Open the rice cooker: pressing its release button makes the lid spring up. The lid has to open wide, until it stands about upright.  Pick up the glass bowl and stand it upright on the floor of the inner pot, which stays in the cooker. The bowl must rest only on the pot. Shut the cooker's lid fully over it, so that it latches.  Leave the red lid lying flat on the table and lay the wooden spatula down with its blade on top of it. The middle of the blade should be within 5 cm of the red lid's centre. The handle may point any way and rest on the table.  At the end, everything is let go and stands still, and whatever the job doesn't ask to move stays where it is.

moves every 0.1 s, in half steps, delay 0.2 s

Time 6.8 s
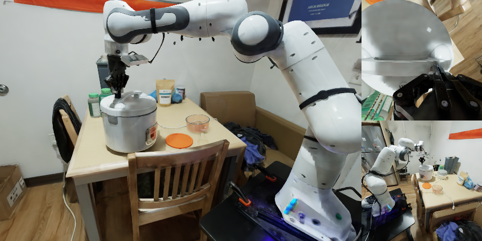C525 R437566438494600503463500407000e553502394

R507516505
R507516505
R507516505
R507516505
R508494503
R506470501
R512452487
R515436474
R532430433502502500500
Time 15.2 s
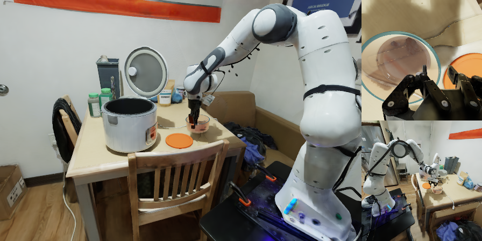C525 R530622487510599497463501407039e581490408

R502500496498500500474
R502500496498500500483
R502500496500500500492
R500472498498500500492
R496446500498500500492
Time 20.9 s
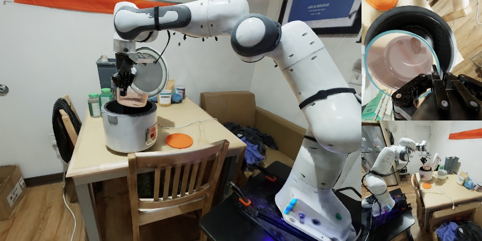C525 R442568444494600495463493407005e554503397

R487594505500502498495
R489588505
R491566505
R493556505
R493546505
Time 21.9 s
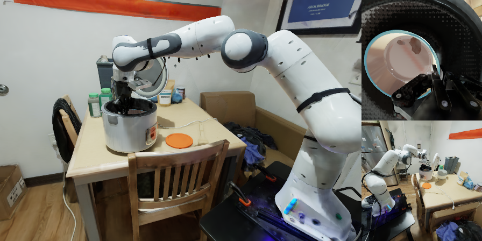C525 R441595444499600493463493407005e550511399

R498522504
R498522504
R497520506
R497516506
R498516504
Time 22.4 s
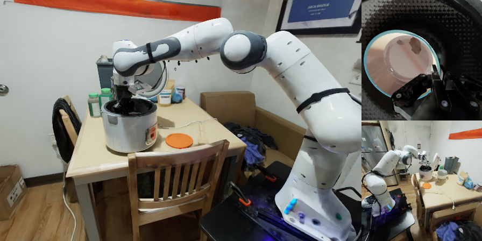C525 R441598444499600493463494407005e550512400

R498516504
R498514504
R498514504
R498514504
R500514502
R502512502
R502512500
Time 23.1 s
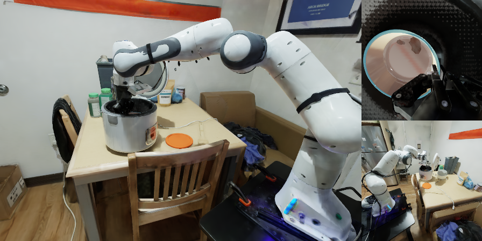C525 R440599445498600494463494407005e550512400

R504510500
R504510498
R504508498
R504508498
R504508498
R504508498
R504508498
R504508498
R504508498
R504508498
R504506498
R506506499498498498519
R506506499498498498519
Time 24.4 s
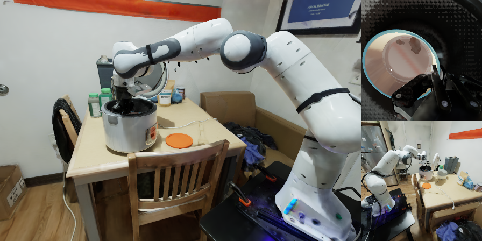C525 R440599445497600495462494408006e550512399

R506482499498498498517
R500446502498498500509
R494402499
R497368496
R501332492
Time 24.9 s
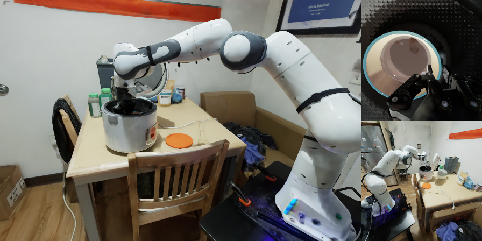C525 R441600445498600495462495408024e550512399

R504310486498498502500
R534312488497496508489
R566322490496496516489
R608350491495496524486
R606396487494494519494
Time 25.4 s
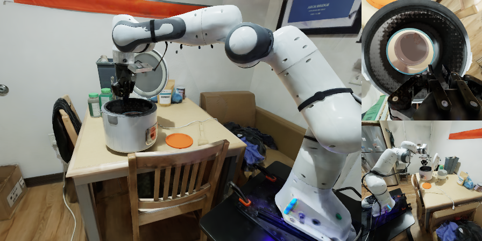C525 R441573448495600498462496408017e554505397

R637410484497494524495
R656414479499492528493
R676406477500492534493
R690400493502492536495
R695400505501492538500
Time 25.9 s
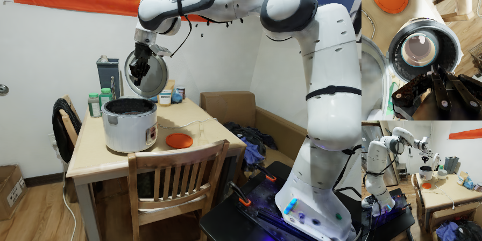C525 R458553452479598497463489408003e574484392

R675414535499490540500
R652428561497486540500
R618442591495484540500
R590454608491480537500
R566458619488478537500
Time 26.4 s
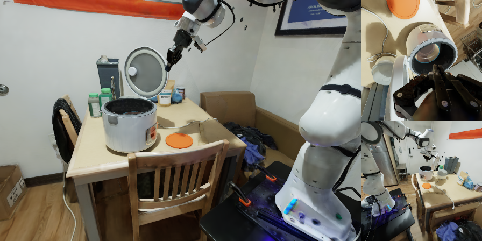C525 R491537464457590495469480407000e597470377

R549454629486476537500
R506456634485474539500
R470460635485472539500
R405474617486472535500
R357486602488472533500
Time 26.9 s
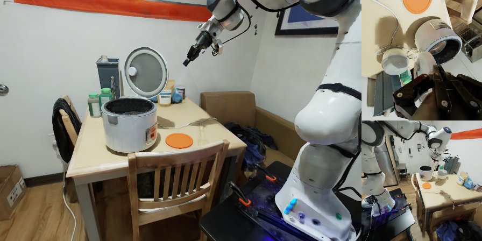C525 R509534488441580487478469407000e599473388

R337490569491474527500
R334488542493476523500
R359476483496484514500
R383464435497492506500
R403454386500500498500
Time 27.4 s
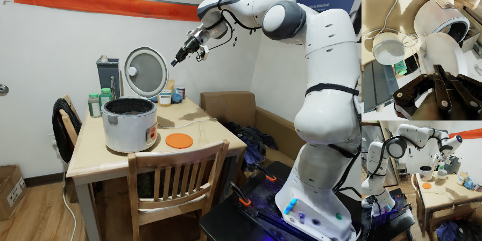C525 R490538503433570477492462408000e590488410

R413450355505504491500
R428466330509510479500
R438482311512512469500
R438508295513514461500
R435532289513514457500
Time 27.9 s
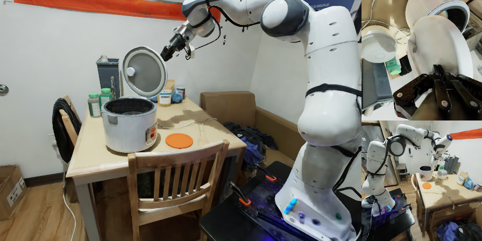C525 R473536488436575481487465407000e584485404

R440560299515512458500
R444582314515512458500
R457592342515510460500
R464596367513510461500
R474588396510508467500
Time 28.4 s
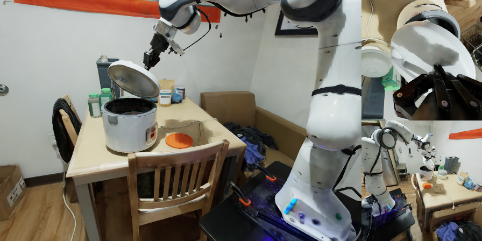C525 R461545458458591497470483406000e582477387

R479582421510506471500
R481576443507506477500
R481574457505504478500
R482564468502504482500
R481556474502502486500
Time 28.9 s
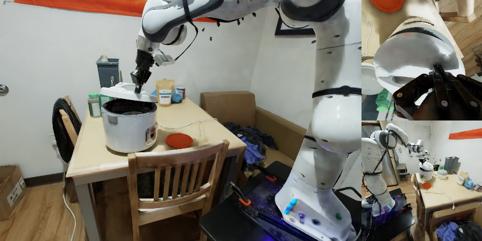C525 R457562442477597505464497407000e577478383

R482544480501502488500
R482536486499502490500
R481530488499500492500
R481528490499500492500
R481518492499500494500
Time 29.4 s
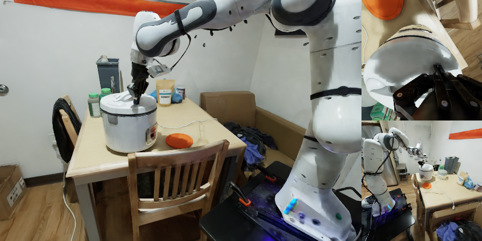C525 R457573438485599507463500407000e572481384

R483512492
R485512492
R487514492
R487514492
R487514492
R487512492
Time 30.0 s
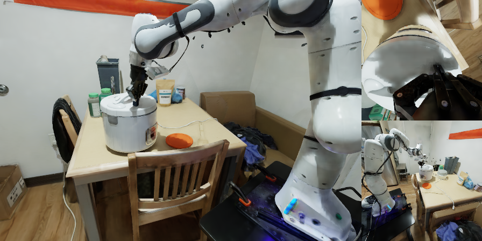C525 R456574438486599507463501407000e571482384

R489512493
R491514493
R491512493
R493512493
R495512493
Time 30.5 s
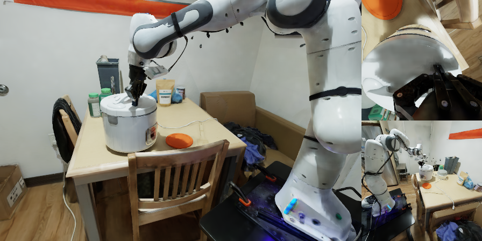C525 R455574438487599507463501407000e570482385

R495512493
R495512493
R495512493
R495512493
R495512493
R495512493
R495512493
R501486490
R507458489
R529434491496504498514
R549410496498508498509
R593416513496518498514
R632432528496528498506
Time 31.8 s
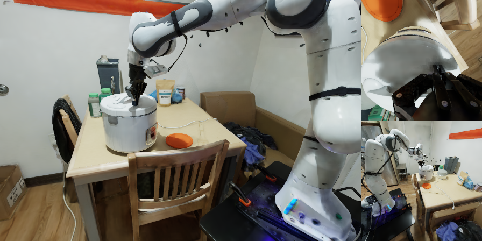C525 R456572438488599506462501407007e571482384

R669456538494536497513
R691474539492540497507
R699488536492544499512
R697498536492548499507
R685516538494552501511
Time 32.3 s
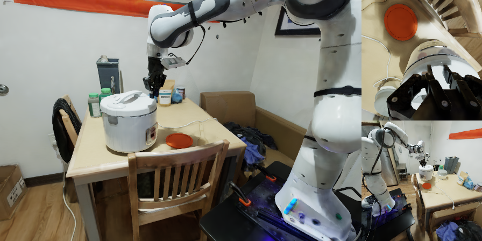C525 R479566449494600507446503416026e582475381

R672532545494554503506
R651558552495558505509
R636574561495562505505
R617592566495564507509
R602602571495564507505
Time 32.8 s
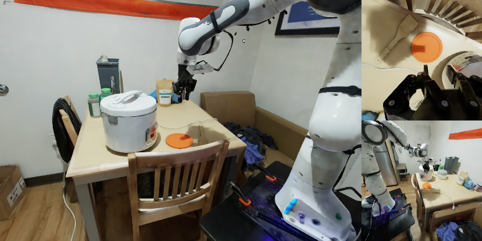C525 R513575462501600505421504439041e593471379

R591610579495564505508
R584616585493566505500
R575610584495562505505
R567602583495558505500
R546574568497548506500
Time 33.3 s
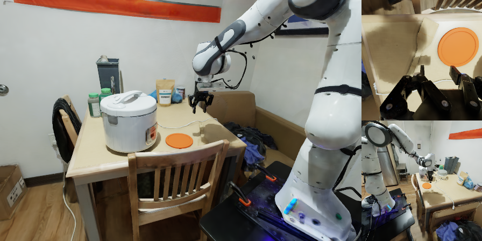C525 R535597477503600502403503475053e591474388

R527552558497538506500
R503520539499524506500
R489498525499514508500
R482486514501508508500
R481480510501506508500
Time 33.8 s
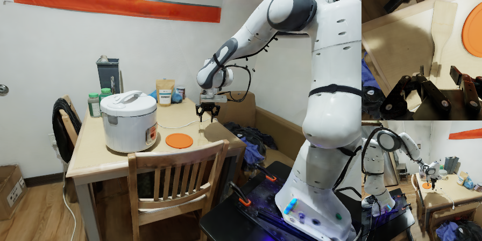C525 R547613487505600499400505499054e587481399

R483480506501506508500
R483480506501504508500
R487482505501504506500
R492486501
R496490498
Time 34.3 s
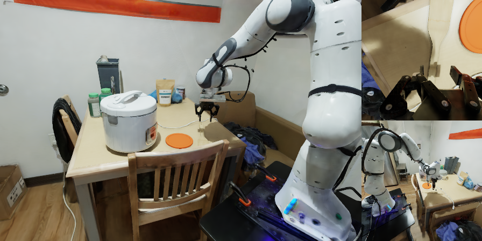C525 R545612488503600500400503502054e587481400

R501494494
R503496494
R503498494
R503500494
R503500492
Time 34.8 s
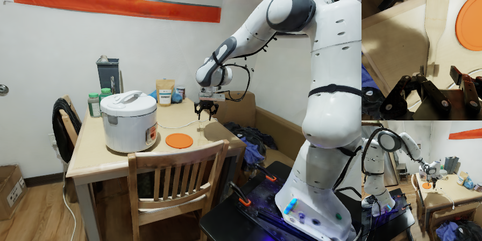C525 R544611489501600500400501502054e587481399

R503500492
R503500494
hold
hold
hold
hold
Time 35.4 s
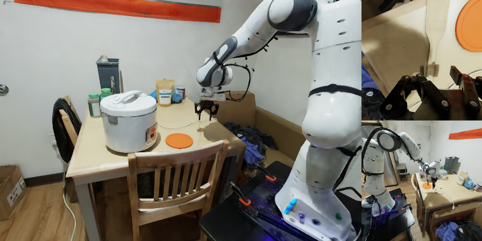C525 R544611488501600500400501502054e588481399

hold
R500530502500502500500
R500560502500506500500
R500584504500510500500
R497580506500510500500
R495578507498508500500
R495568509
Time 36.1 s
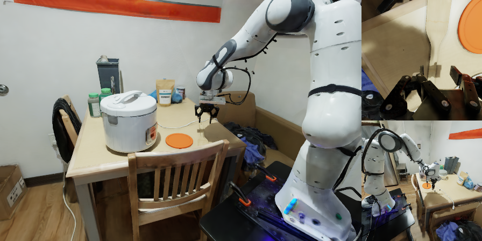C525 R545616487501600500400501505054e587482400

R493558511
R492552513
R492546515
R492540515
R492536517
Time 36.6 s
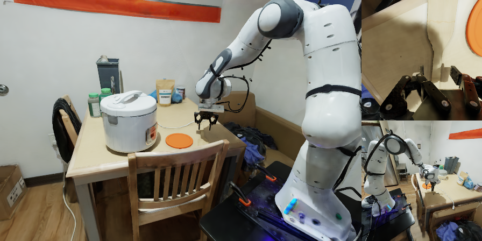C525 R545626486501600499400501507054e584486405

R492534517
R492534517
R492534517
R492528517
R492524517
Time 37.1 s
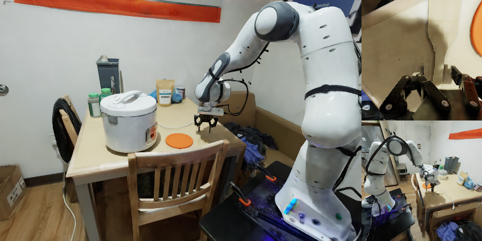C525 R545630486501600499400501507054e583488406

R490518517
R490516517
R492514517
R492516515
R494514513
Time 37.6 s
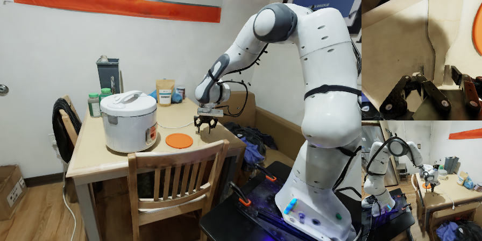C525 R545631486501600499400501507054e582489407

R495512509
R497506506
hold
hold
R500496498
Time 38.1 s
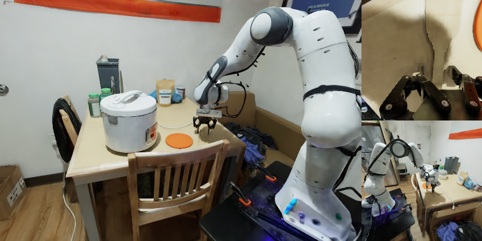C525 R544634488501600499400501508054e581491409

R502496496
R502496496
R502496496
R502496496
R502496496
R502496496
R502496496
R503496494500498500460
R501496494500498500460
R501496492500498500460
R501496492500500500460
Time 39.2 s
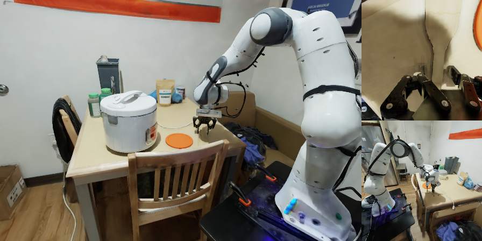C525 R544634489501600499400501507047e581491409

R501498490500500500467
R503498490500500500475
R501456494500500498477
R500414498500502500477
R484402500500514498477
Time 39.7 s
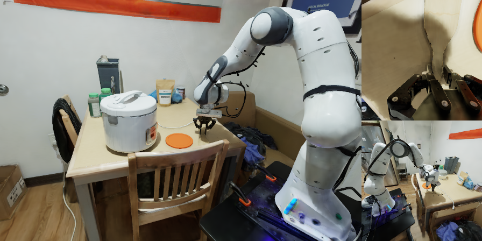C525 R544633488501600499400501507023e582490409

R470404500500526498490
R454434498500540496490
R440464499498548496490
R431494502497552496490
R429510506494556497490
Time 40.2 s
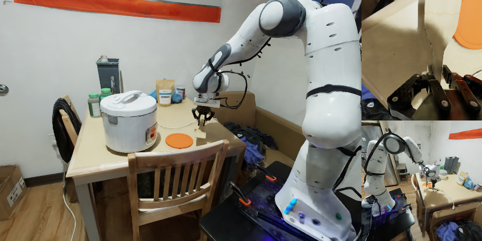C525 R539618488499600499402499518023e584485403

R432528512494554497490
R436540516494552497490
R453540519495538495490
R472548519497526496490
R484550518498518496490
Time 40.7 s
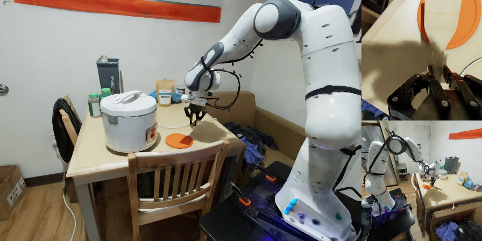C525 R527618486497600496411499545023e579487403

R492550517500512496490
R492546517500510496490
R492542519502510496490
R489538521504508497490
R489536521504508497490
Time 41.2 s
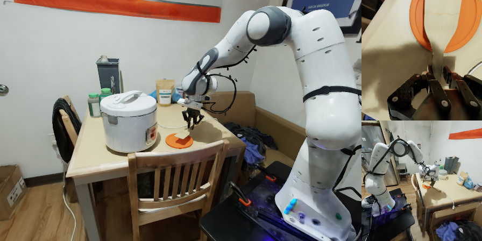C525 R525625486497600493414501550023e576491406

R490534519504508497490
R490534519504508498490
R490530517504508498490
R488524517504508498490
R488518517504508498490
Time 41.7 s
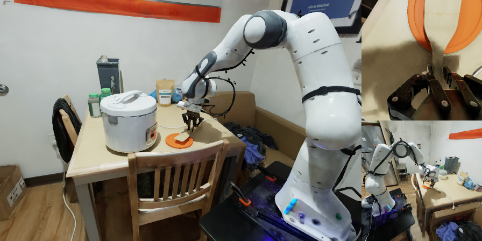C525 R525629486498600493414501551023e574493408

R488516517504506498490
R488514517504506498490
R490514515504506498490
R490514513502506498490
R495512509
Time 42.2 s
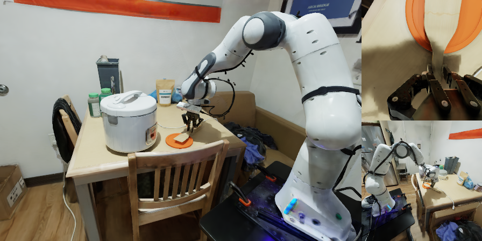C525 R525630487497600494414501552023e574494408

R497506506
R502502504
R504498502
R504498500
R504498498
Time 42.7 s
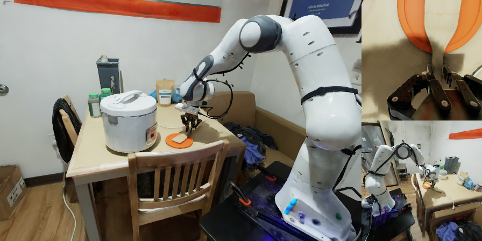C525 R523632489498600495416501554023e572496409

R502498498
R502498496
R502498496
R502498496
R502498496
R502498496
R500498496500500500531
R501498494500500500531
R502478496500500500540
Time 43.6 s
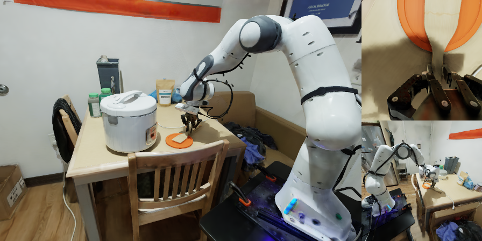C525 R523632489498600495416501554023e572496409

R502458498500500500534
R504426498500500498538
R505400495498500498530
R507376493498500498527
R507364491498500498519
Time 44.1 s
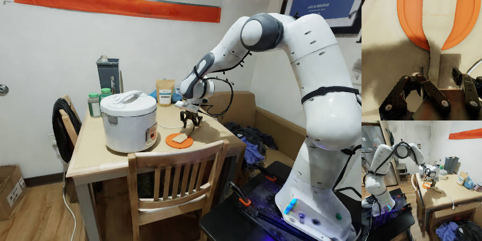C525 R523627490497600496416500554060e573494407

R509380491498500498511
R511402491
R511442493
R511472493
R511492495
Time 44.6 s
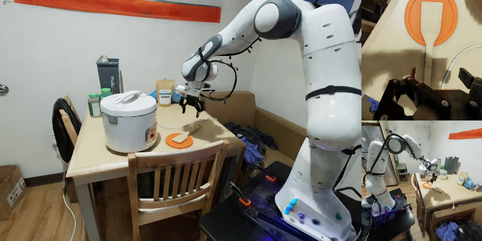C525 R522606489496600495416499554083e579486401

R509500495
R509500495
R509500495
R506500497
R504498498
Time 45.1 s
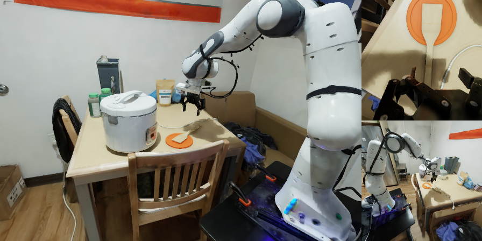C525 R523604489497600495416500554083e580485400

hold
hold
hold
hold
hold
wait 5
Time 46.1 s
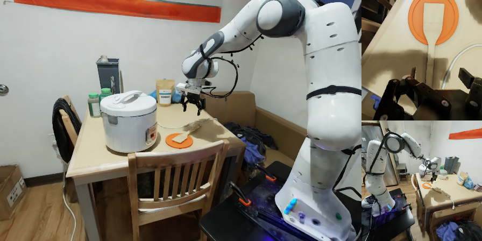C525 R524604489498600495416501554083e580485400

hold
hold
hold
hold
hold
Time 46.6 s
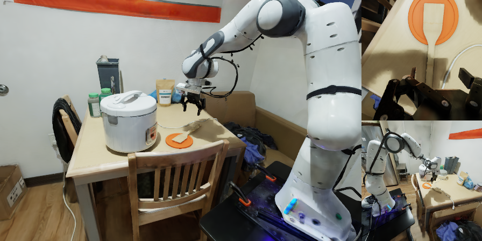C525 R524604489498600495416501554083e580485400

done
